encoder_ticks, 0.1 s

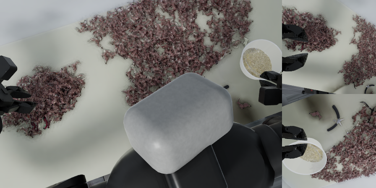R joints 76 -19 -42 -146 29 6 47, 168 -405 135, 47 5 -88, 84 -31 44, 8. L joints 0 67 1 -125 0 57 -87, 344 338 201, -2 -38 -92, -92 -36 17, 32. Camera 85 64 1162, 17 -6 -98, -34 -94 0
2912,1827,1572,386,2383,2118,2582,8,2051,2813,2059,631,2048,2701,1059,32

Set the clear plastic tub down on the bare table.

2911,1816,1590,372,2400,2121,2584,0,1980,2808,1981,624,2039,2729,1056,31
